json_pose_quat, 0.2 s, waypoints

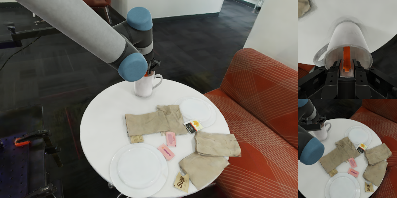R 642 228 124, 28 31 -91, -74 67 0, 23. Camera 329 -390 577, 36 65 -67, 90 -42 8
{"arm": {"position": [0.642, 0.228, 0.124], "rotation": [0.195, -0.398, 0.892, 0.087], "gripper": 0.023}}

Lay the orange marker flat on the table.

{"arm": {"position": [0.644, 0.229, 0.121], "rotation": [0.196, -0.399, 0.892, 0.087]}}
